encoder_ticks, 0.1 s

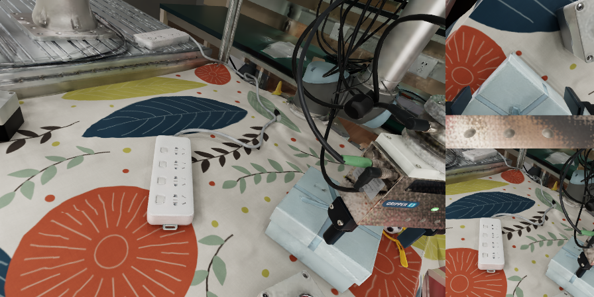R joints 22 -84 96 -104 -90 -28, 443 295 112, -1 0 -100, 76 -65 0, 109. Camera 754 252 368, -65 -46 -61, -69 69 21
2295,1097,3145,868,1027,1733,109

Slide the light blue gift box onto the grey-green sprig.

2310,1099,3156,851,1029,1731,111
